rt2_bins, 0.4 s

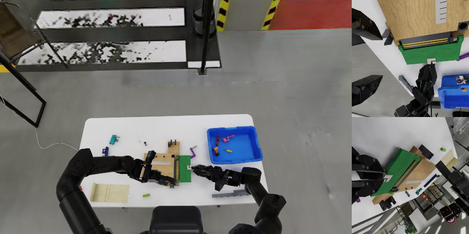R 417 -117 42, 32 89 -34, 71 1 71, 15. L 317 23 103, -15 -72 -68, -11 -67 73, 76. Camera 55 -30 1339, 49 2 -87, 1 -100 -2

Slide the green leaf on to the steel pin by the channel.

0 126 129 128 128 128 128 255 128 128 128 128 128 128 69
